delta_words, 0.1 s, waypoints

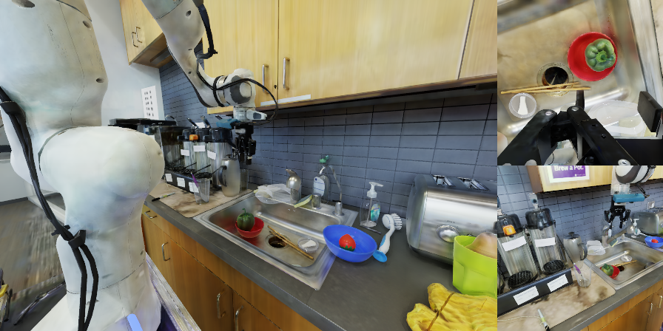R -17 124 723, -1 100 9, -48 -8 87, 56. Camera 367, 0 19 98, 100 2 0

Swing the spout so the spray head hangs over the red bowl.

R right 75 near 52 tipaway 2 ccw 16 tipright 10 open 1
